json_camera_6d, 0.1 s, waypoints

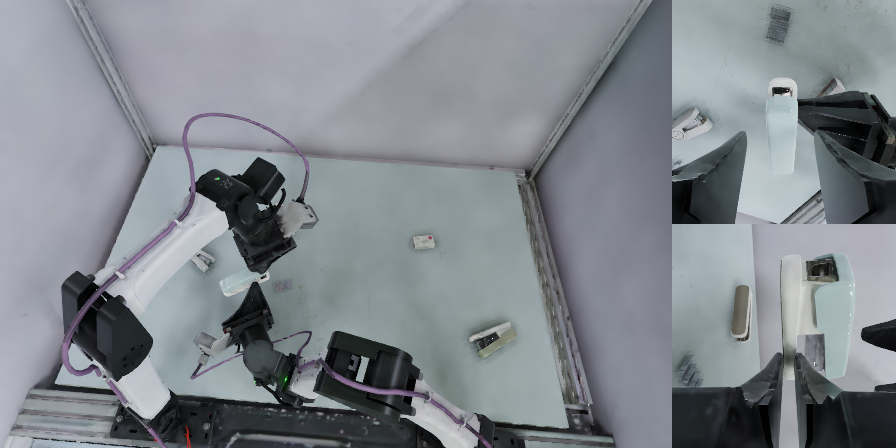R -182 143 893, -45 -75 48, 3 -55 -83, 9. L -159 71 845, 20 42 89, 46 76 -46, 49. Camera 938, 2 -54 -84
{"right": {"position": [-0.182, 0.143, 0.893], "rotation": [-0.894, 0.359, -0.268, 0.029, -0.552, -0.834], "gripper": 0.009}, "left": {"position": [-0.159, 0.071, 0.845], "rotation": [0.868, -0.495, 0.041, 0.456, 0.762, -0.460], "gripper": 0.049}}

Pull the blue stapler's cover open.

{"right": {"position": [-0.182, 0.143, 0.893], "rotation": [-0.894, 0.357, -0.270, 0.029, -0.555, -0.831], "gripper": 0.000}, "left": {"position": [-0.157, 0.081, 0.866], "rotation": [0.868, -0.495, 0.044, 0.459, 0.763, -0.456], "gripper": 0.050}}
